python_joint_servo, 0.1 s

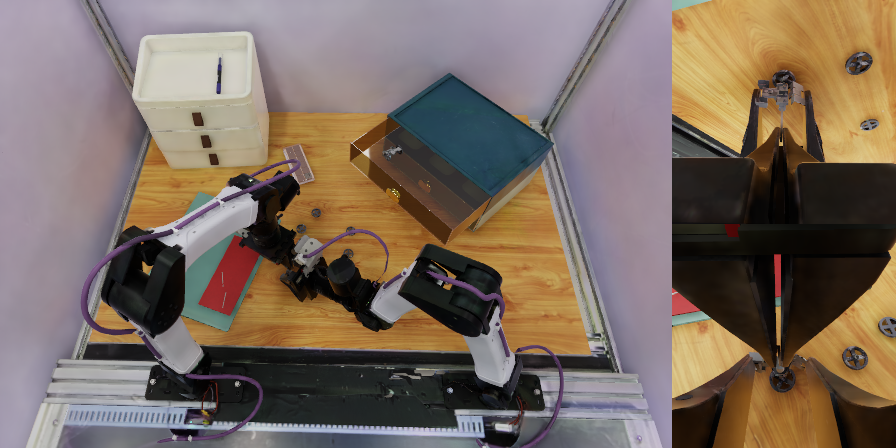R joints 61 117 44 60 1 1, 243 127 43, 48 84 -23, 87 -50 0, 44. L joints -29 97 70 -63 -1 -88, 247 133 80, 2 0 -100, 86 -51 1, 0. Camera -164 1 957, 51 2 -86, 3 -100 -1
right.servo_j([1.062, 2.046, 0.760, 1.051, 0.013, 0.009])
right.gripper.move(0.044)
left.servo_j([-0.501, 1.689, 1.229, -1.095, -0.014, -1.541])
left.gripper.move(0.000)

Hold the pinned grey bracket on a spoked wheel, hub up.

right.servo_j([1.065, 2.051, 0.760, 1.053, 0.015, 0.010])
right.gripper.move(0.038)
left.servo_j([-0.501, 1.691, 1.216, -1.083, -0.013, -1.546])
